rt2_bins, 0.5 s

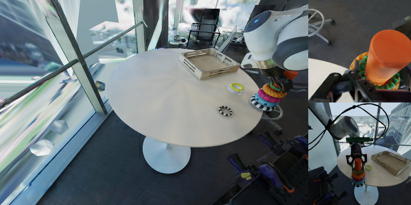R 394 -176 122, -36 -62 -70, -87 49 1, 62. Camera 282 521 461, 61 -33 -72, -48 -88 1

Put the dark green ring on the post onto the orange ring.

0 128 128 128 128 129 127 1
